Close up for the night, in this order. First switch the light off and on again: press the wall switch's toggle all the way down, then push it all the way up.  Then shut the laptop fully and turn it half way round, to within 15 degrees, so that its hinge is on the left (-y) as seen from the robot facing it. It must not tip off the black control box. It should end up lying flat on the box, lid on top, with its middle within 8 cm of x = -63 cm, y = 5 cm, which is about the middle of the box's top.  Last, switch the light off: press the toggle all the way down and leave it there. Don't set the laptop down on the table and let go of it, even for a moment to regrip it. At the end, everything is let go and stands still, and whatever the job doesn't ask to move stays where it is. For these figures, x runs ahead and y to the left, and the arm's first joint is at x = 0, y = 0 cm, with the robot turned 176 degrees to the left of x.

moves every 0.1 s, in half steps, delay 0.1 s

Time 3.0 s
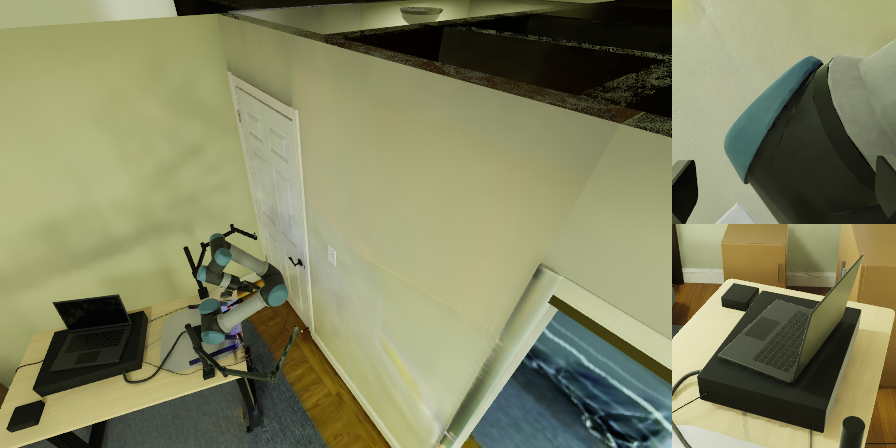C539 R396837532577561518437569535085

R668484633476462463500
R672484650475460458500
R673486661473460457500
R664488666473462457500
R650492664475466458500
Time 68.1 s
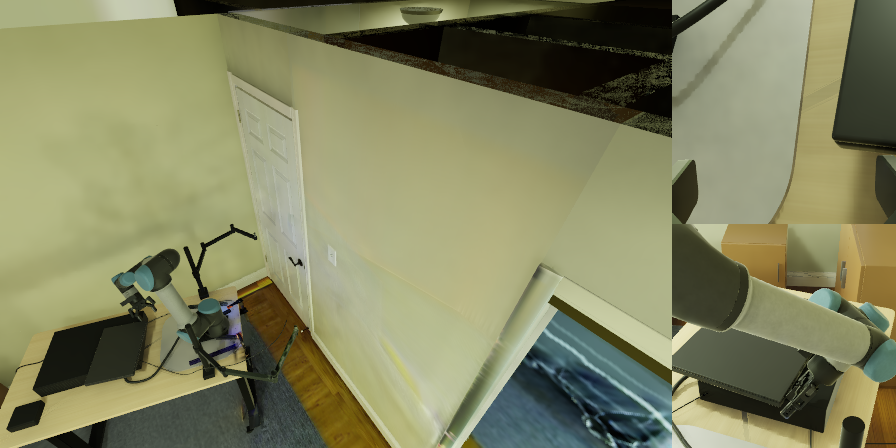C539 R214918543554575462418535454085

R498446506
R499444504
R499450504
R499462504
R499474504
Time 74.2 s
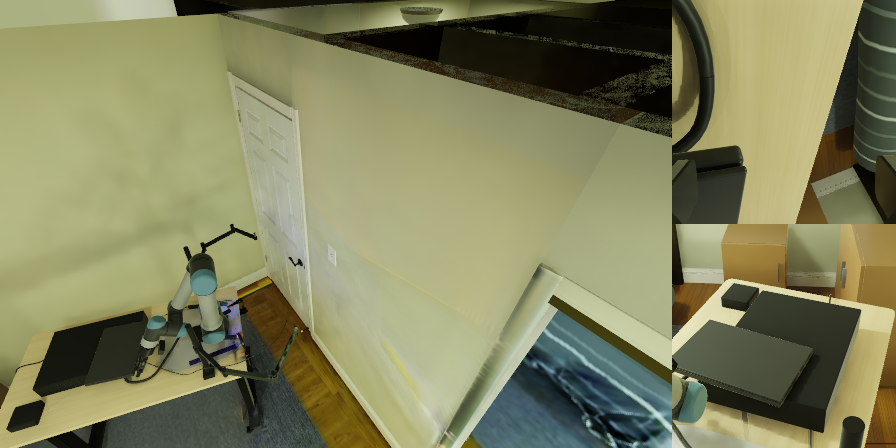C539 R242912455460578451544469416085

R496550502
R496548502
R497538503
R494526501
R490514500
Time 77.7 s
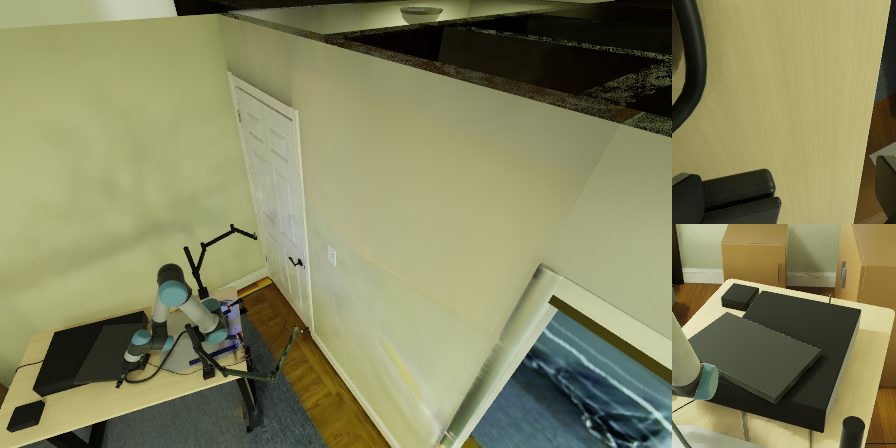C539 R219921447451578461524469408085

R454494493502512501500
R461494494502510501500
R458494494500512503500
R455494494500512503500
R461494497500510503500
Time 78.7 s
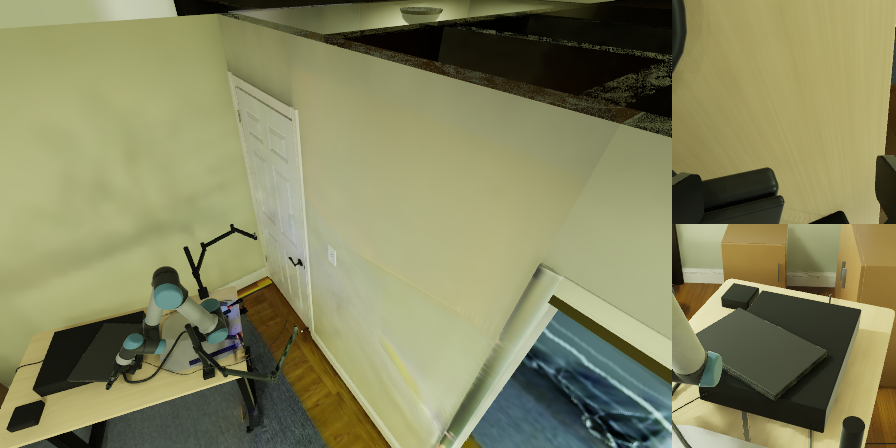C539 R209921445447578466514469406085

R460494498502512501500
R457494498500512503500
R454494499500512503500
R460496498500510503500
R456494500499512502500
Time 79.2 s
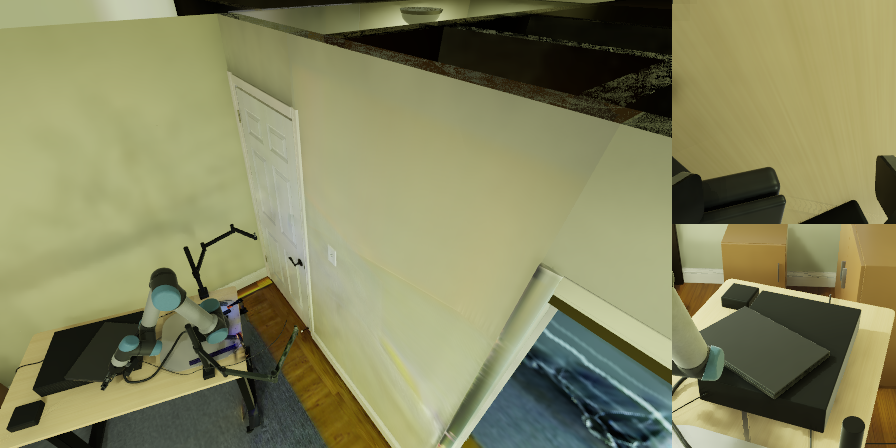C539 R204921444445578469509469405085

R453494500500512500500
R460494501500510500500
R455494502500512500500
R452494502500512503500
R459494503500512503500
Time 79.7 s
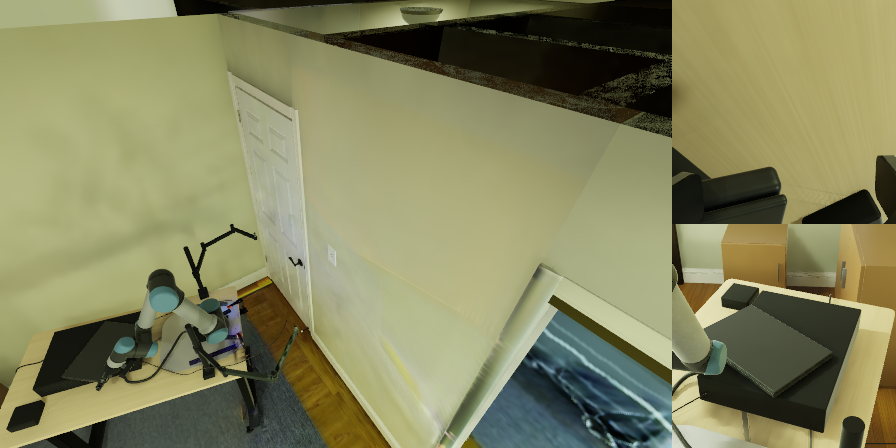C539 R199921444444578472504469405085

R455494504500512503500
R452494505500514503500
R459496505502510501500
R455494504500512500500
R454494506500512500500
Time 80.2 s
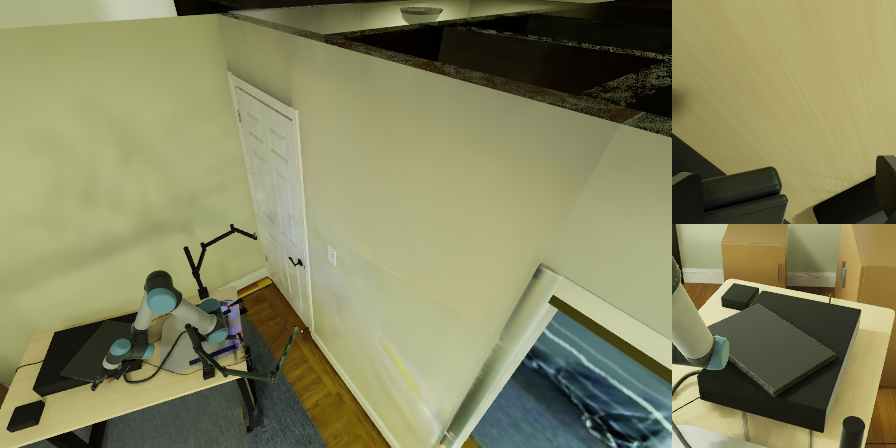C539 R194921444442578475499469405085

R459494505500510500500
R458494507499510502500
R458494507500510503500
R457494508500512503500
R457494508500512503500
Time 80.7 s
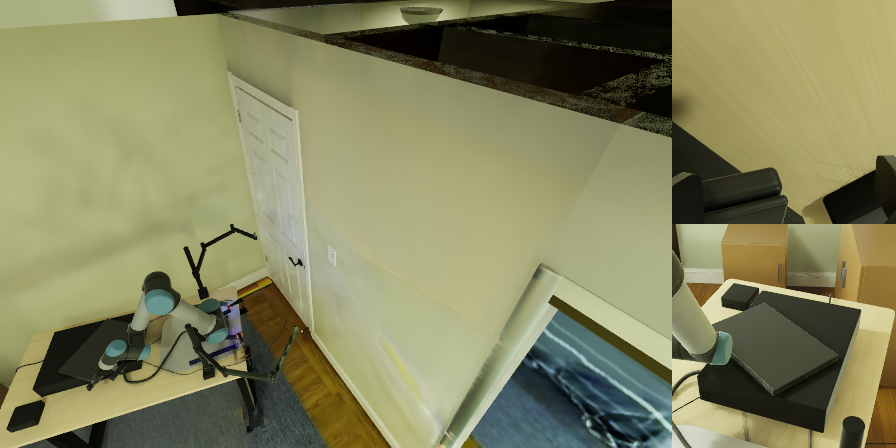C539 R189921444442578478494469405085

R458494510500510500500
R460494508500510500500
R462494508500508500500
R465496508500508500500
R468496507500508503500
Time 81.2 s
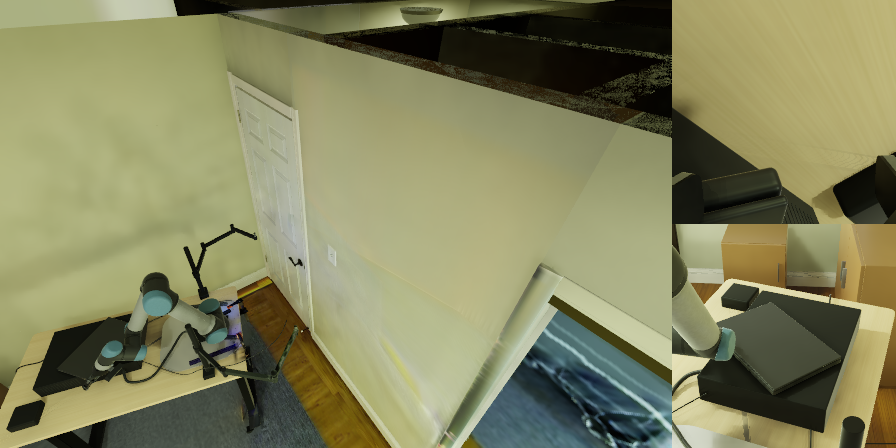C539 R184921445441578480490469405085

R471496507500508503500
R474494507500508503500
R474494507500506503500
R475494505
R476494507500506500500
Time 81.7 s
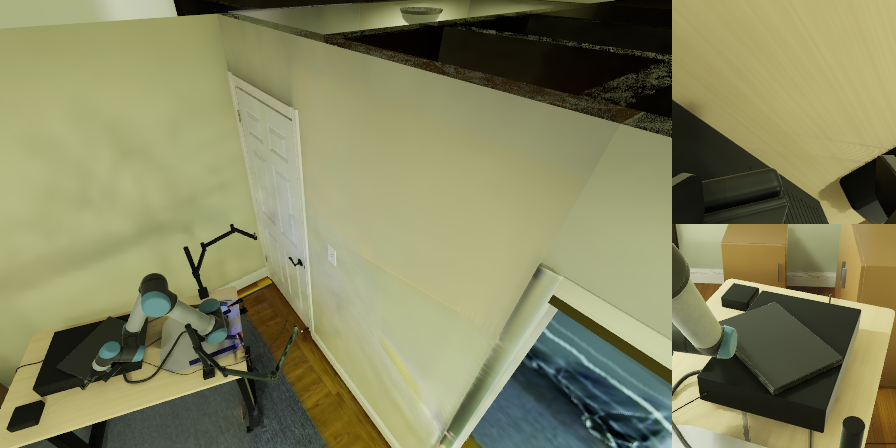C539 R181921445440578482487469406085

R478494505
R479494506
R481494505
R482494506
R482494506500504503500
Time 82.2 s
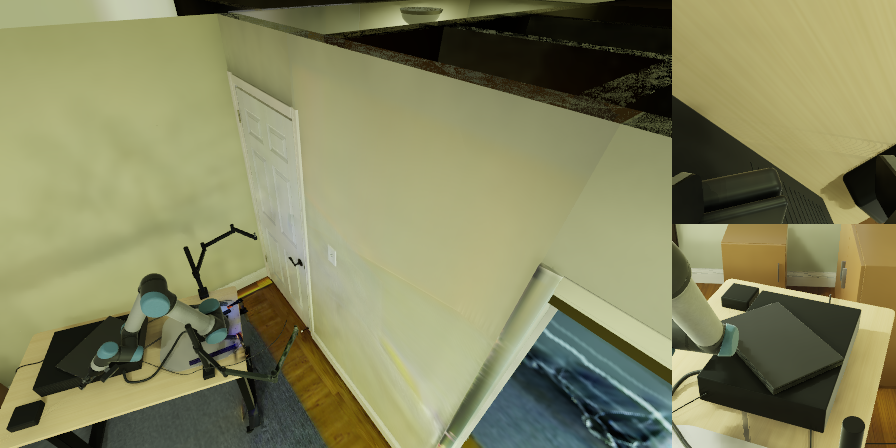C539 R180921445440578483486469406085

R482494506
R482494506
R482494506
R481494505500504503500
R481494505
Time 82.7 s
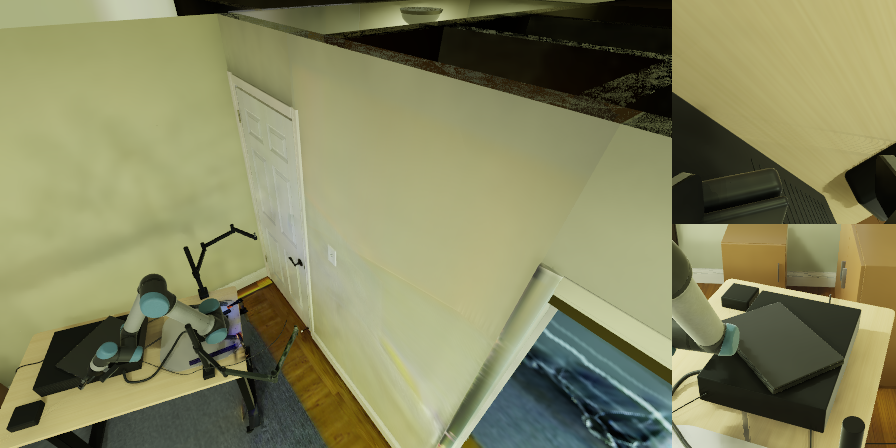C539 R178921446440578484485469406085

R481494505499506502500
R482492506
R485494506
R488494505
R488494505
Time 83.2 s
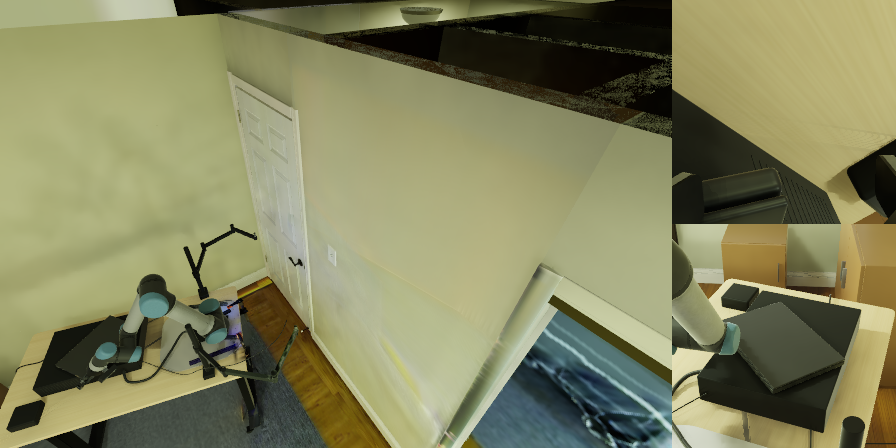C539 R177921446440578484484469406085

R489494504
R489494504
R489494504
R491494505
R491494505
R491494505
R491494505
R491494505
R491494505
R491494505
R486494504
R482494506
R479494506502504501500
R476496507
R475496508502506501500
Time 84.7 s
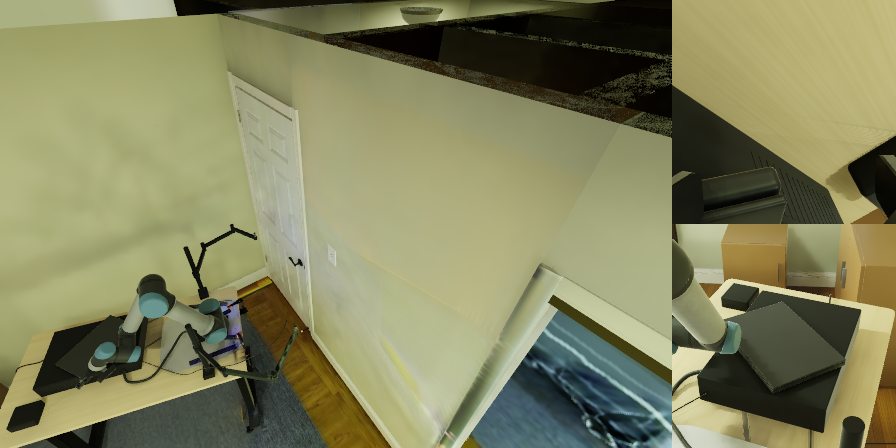C539 R176921446439578485483469407085

R474496507500506500500
R465496510500508500500
R460496511500510500500
R463498511500510500500
R460498511502510501500
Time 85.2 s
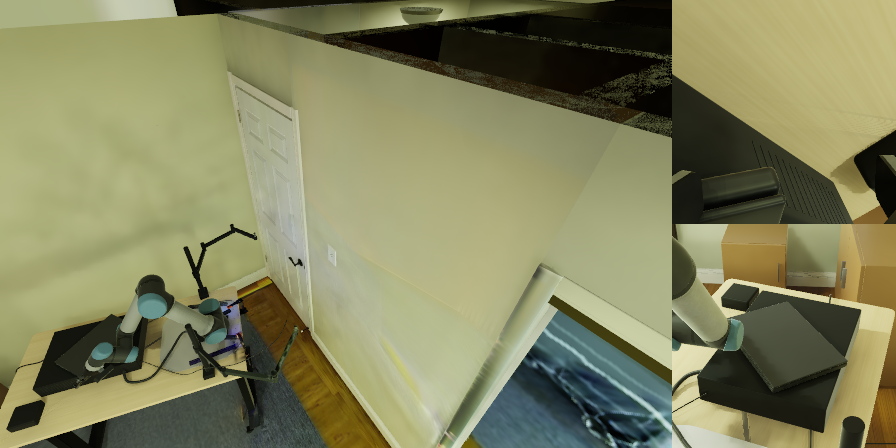C539 R172921447439578487480469407085

R456498513502512501500
R464496512502508501500
R460496514499510502500
R457496514499510502500
R464496512499508502500
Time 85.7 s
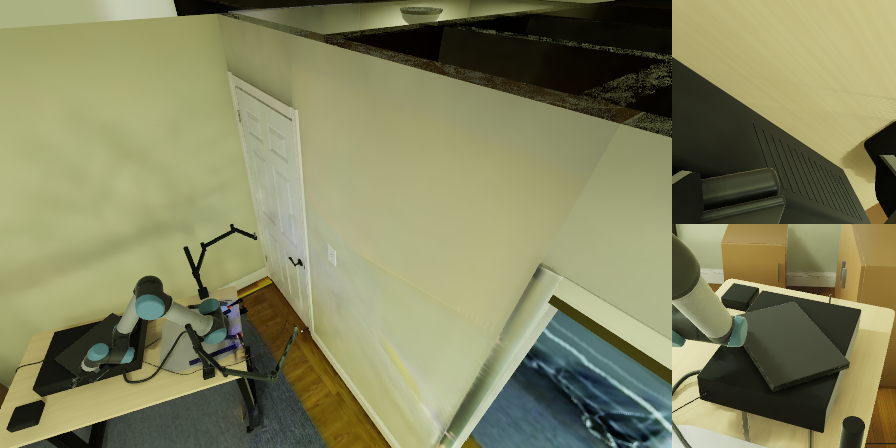C539 R167921448438578490476469408085

R460498514500508500500
R459498515500508500500
R466498513500508500500
R462498515500508500500
R460496517500510500500
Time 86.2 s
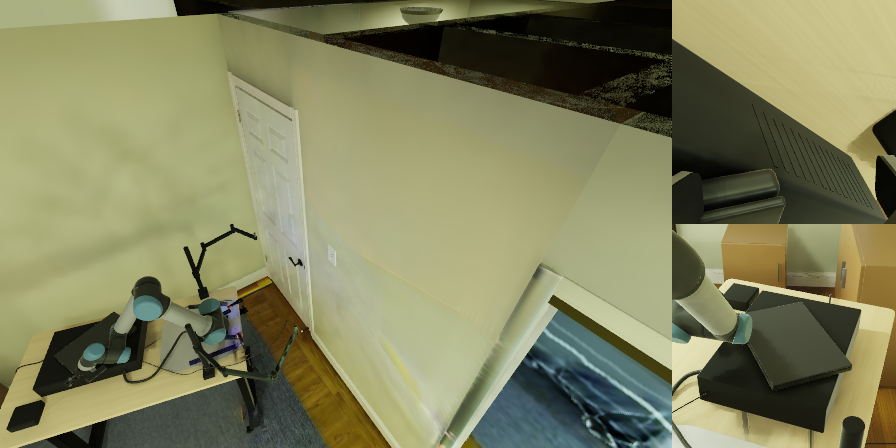C539 R163921449438578492473469409085

R464496515502508501500
R460496517502510501500
R459496518502510501500
R465498518500508500500
R462498518500510500500
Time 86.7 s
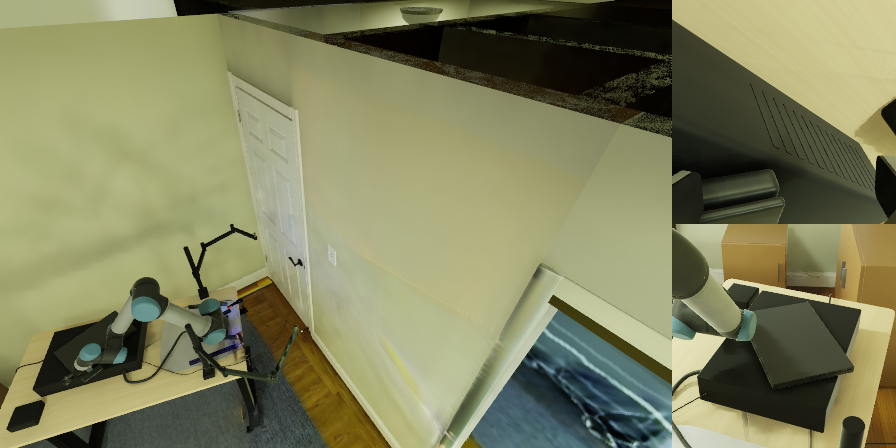C539 R158921451438578495469469410085

R459498521500512500500
R465498518500510500500
R462496521502510501500
R459496521502512501500
R466496519502510501500
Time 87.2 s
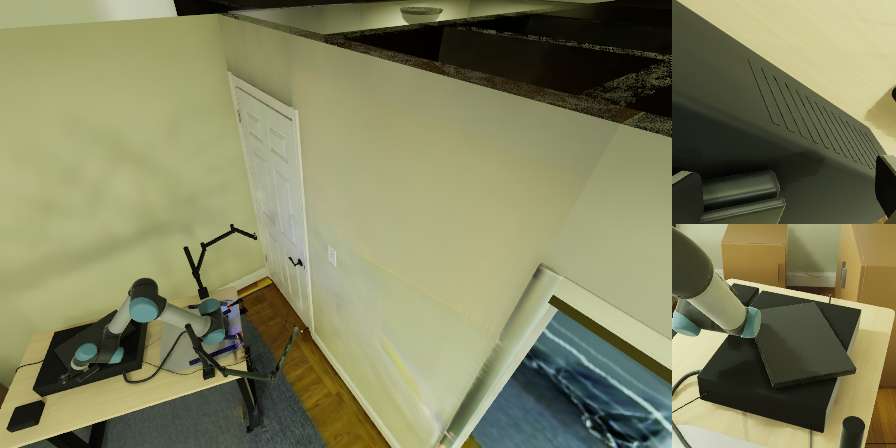C539 R153921453438578497465469412085

R462498521500512500500
R461498522500512500500
R466498519500510500500
R464498522500510500500
R461498525500512500500
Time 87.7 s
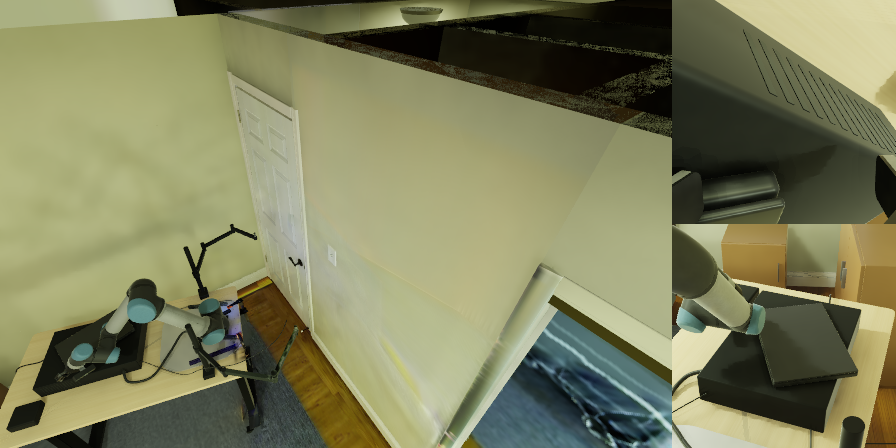C539 R149921455438578500460469414085

R467498522502510501500
R465496523502512501500
R461496525502512501500
R468496520499510502500
R465498523499510502500
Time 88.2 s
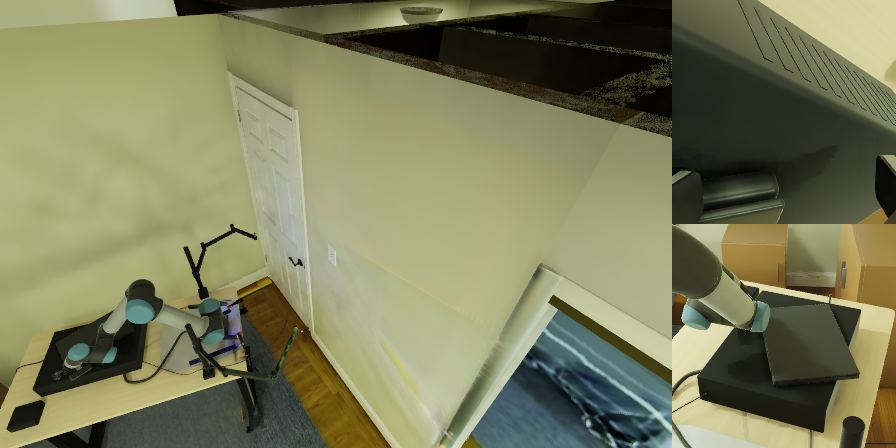C539 R144921458438578504456469416085

R463498526500512500500
R468498523500510500500
R464498525500512500500
R463498526500512500500
R468498523502510501500
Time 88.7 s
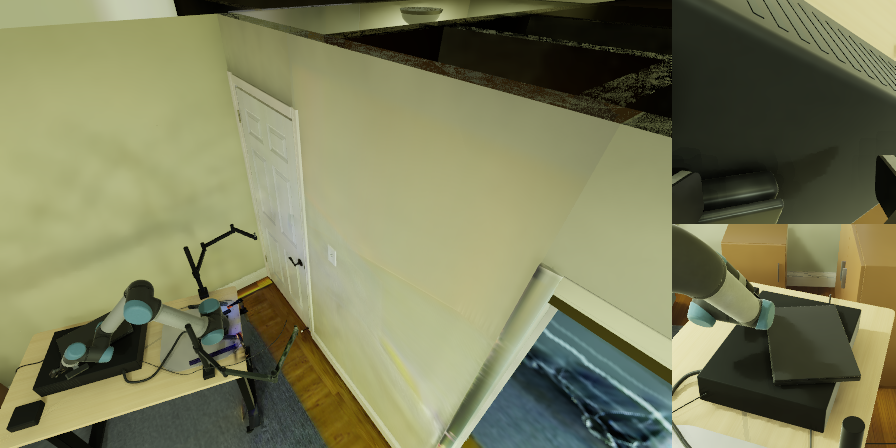C539 R140921460438578506452469418085

R466498526502510501500
R464498528502512501500
R470498524500510500500
R467496527500512500500
R466496529500512500500
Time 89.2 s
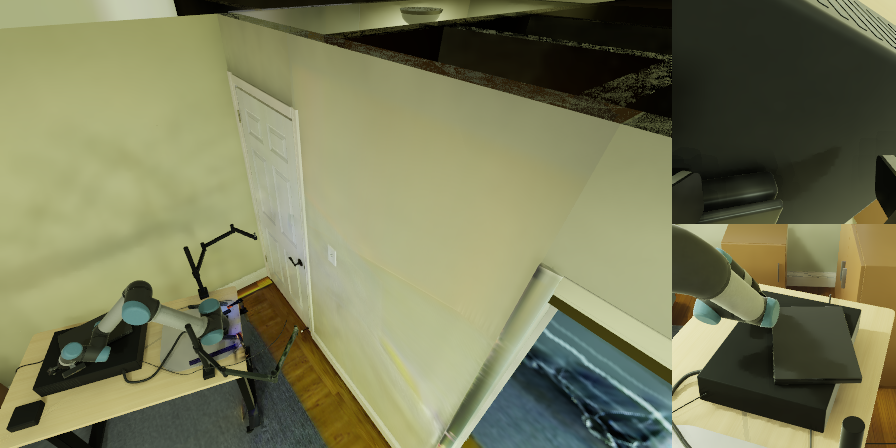C539 R135921463439578510448469421085

R470496524500510500500
R471498526500510500500
R471498526502510501500
R485496511502508501500
R497492497502506501500
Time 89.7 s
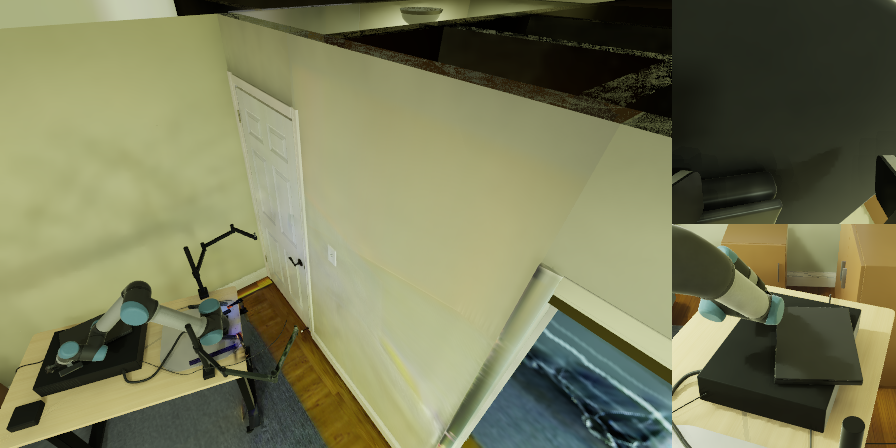C539 R131921466439578513444469423085

R510490485
R519488477
R524488471
R527486468
R523490472
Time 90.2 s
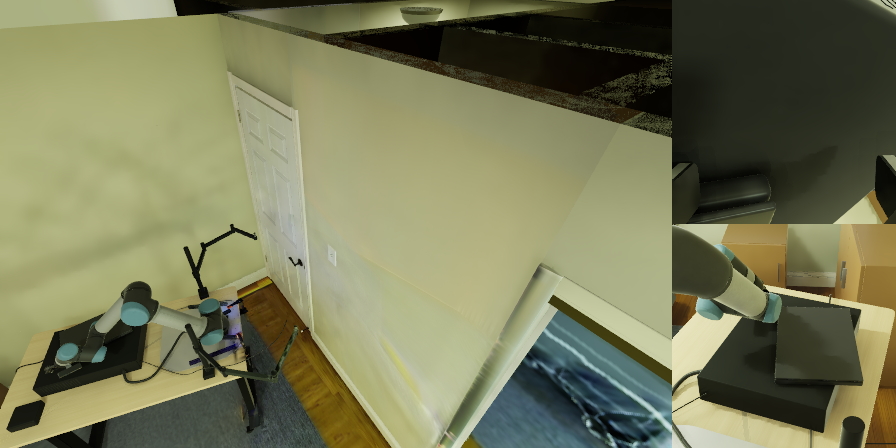C539 R132919465439578515442469424085

R519482477
R514474483
R512462489
R509454492
R505448494
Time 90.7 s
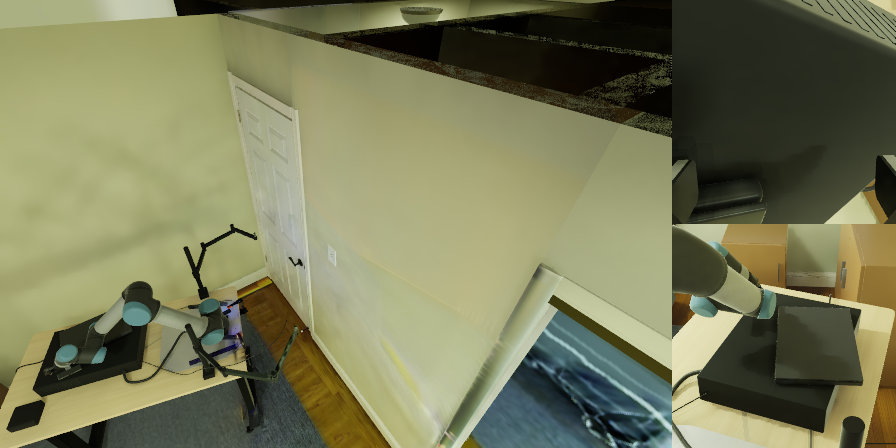C539 R134918462439578515442469424085

R502444494
R502442494
R502448494
R501460496
R501470496
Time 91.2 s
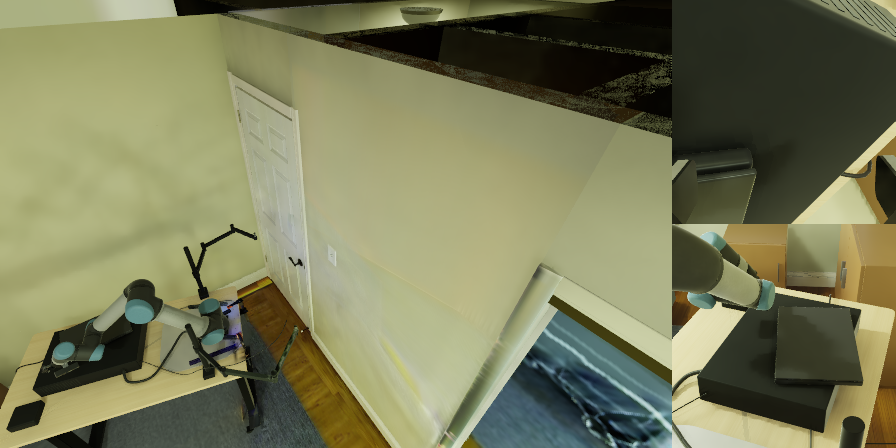C539 R135911461440578515442470424085

R500480497
R500484497
R500488497
R500488497
R500490497
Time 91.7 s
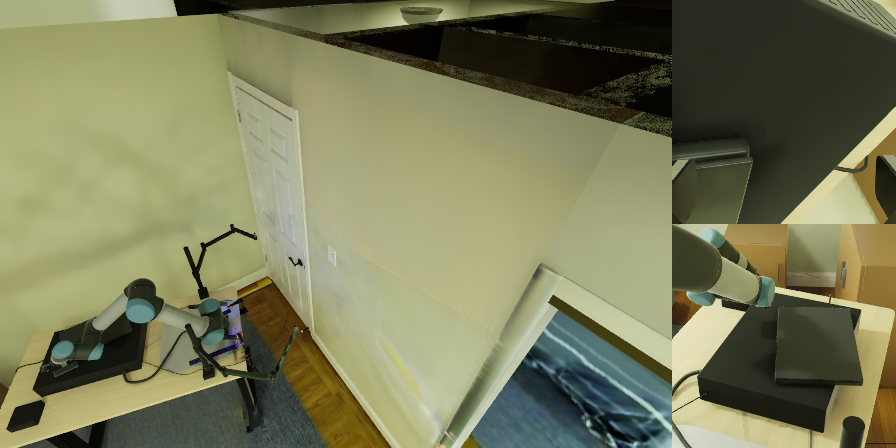C539 R135909461440578515442469424085

R500492497
R500496497
hold
hold
hold
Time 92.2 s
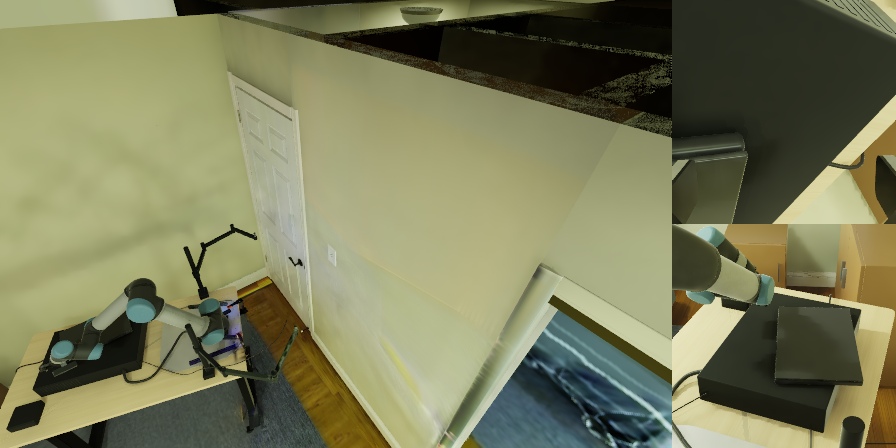C539 R135907461439578514442469424085

hold
R498504506
R493508521502502494500
R484512544505502488500
R476520573508504481500
R466524604511506470500
R462530634512508463500
R463534664514508455500
R469536689515510447500
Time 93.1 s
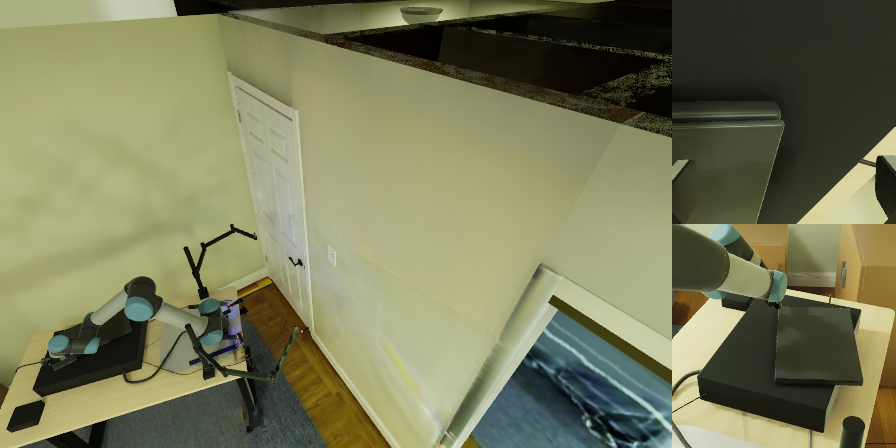C539 R132909472448583519438479425085

R479536711513510441500
R491534728511510436500
R508528742506512433500
R526520749502512429500
R544510751497514428500
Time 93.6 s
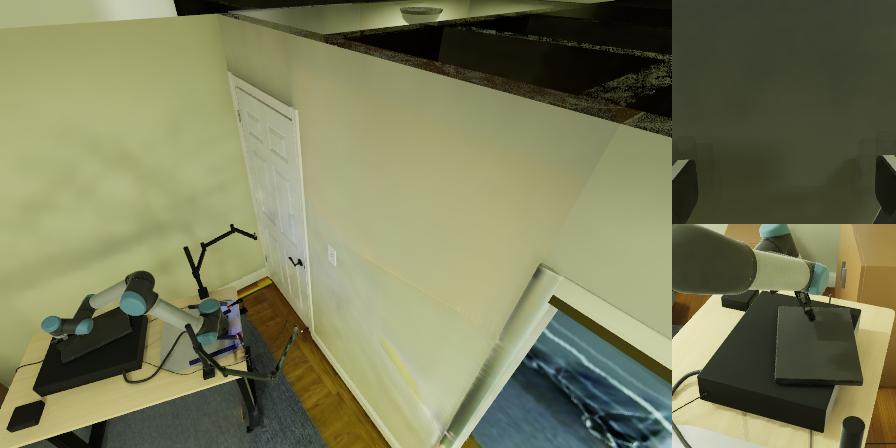C539 R128913500473592527431501427085

R562500748490514427500
R579490741486514429500
R592480728482514431500
R602472713478514433500
R607466694474516437500
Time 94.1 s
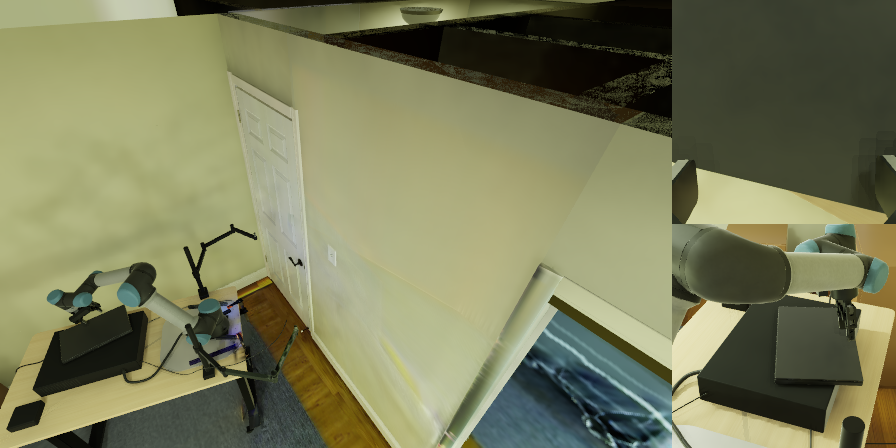C539 R136912537510596525431525432085

R609460673473516442500
R606458652472514449500
R599458628474514456500
R588460606476512463500
R572468583480510471500
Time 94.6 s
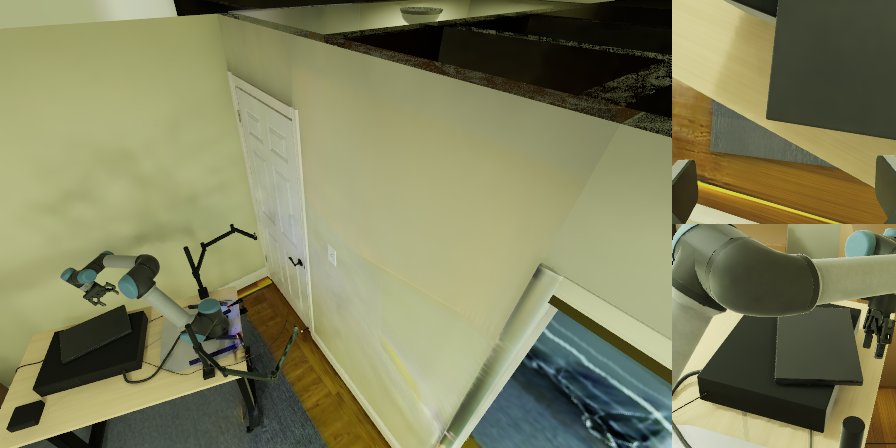C539 R153905565542590509436537433085

R553478559484508479500
R534488538490504487500
R521496522494502492500
R510502513
R505504507
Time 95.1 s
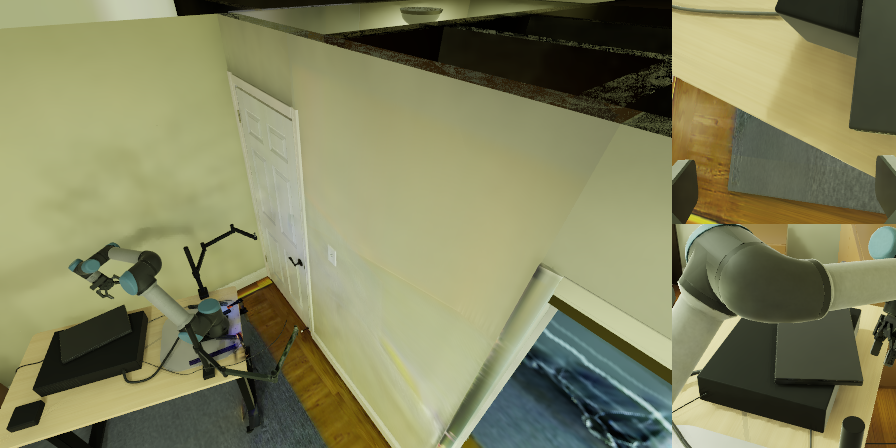C539 R161901574551586502437539432085

R502506504
R502506504
R500506503
R500506503
R500504500
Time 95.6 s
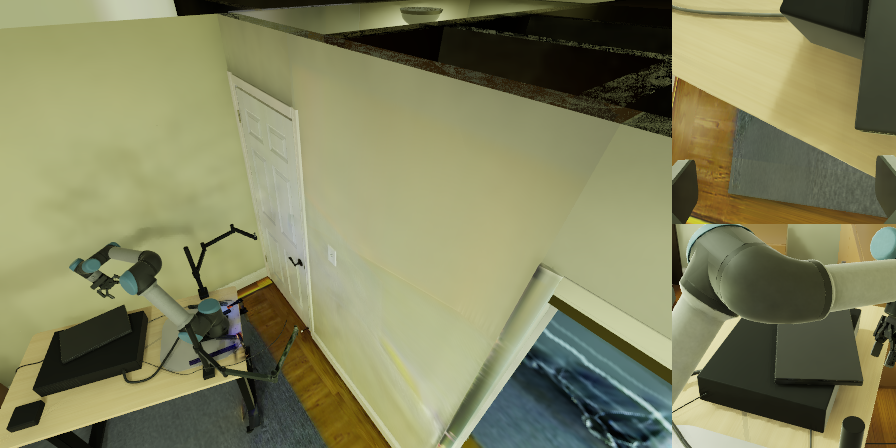C539 R161901574552586501438539432085

hold
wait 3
R500512500
R500524500
R501534498
R501544498
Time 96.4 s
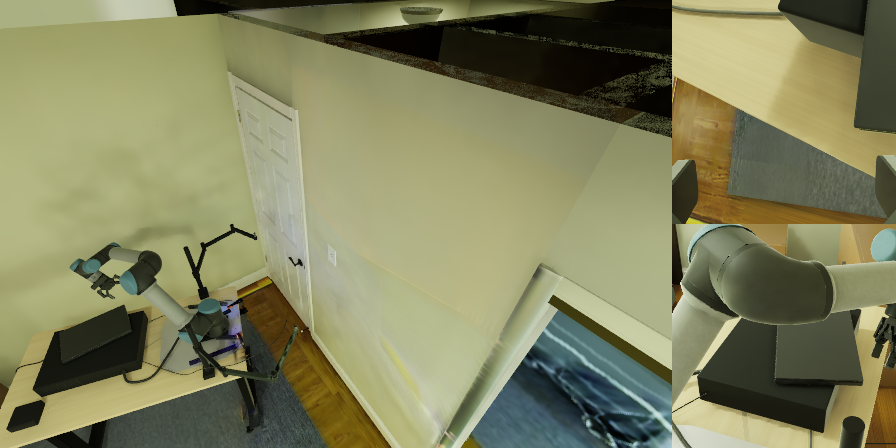C539 R161902574552585501438539432085

R503548497
R503552497
R503552497
R503552497
R503552497
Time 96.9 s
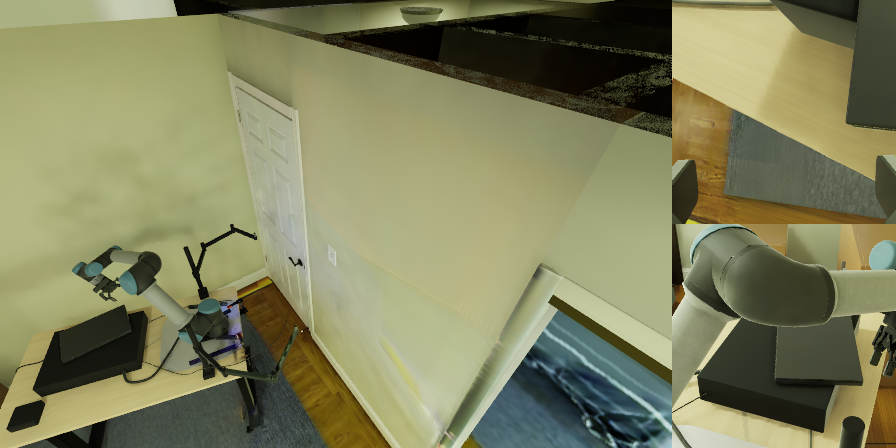C539 R161909574552586501438538432085

R503552497
R503552497
R502554494
R502546494
R505534491
